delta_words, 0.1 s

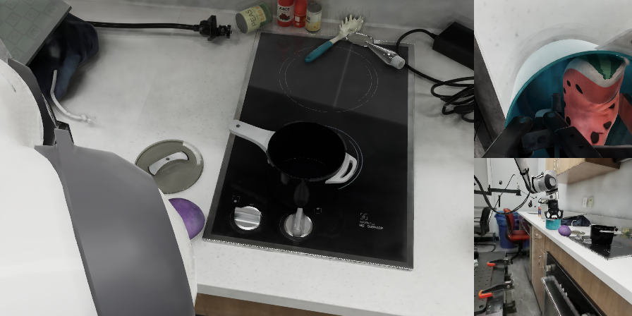R -284 711 543, 6 99 13, 38 -15 91, 56. Camera 755, -2 76 65, 100 3 0

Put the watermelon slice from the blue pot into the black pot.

R left 1 down 17 tipaway 0 close 3
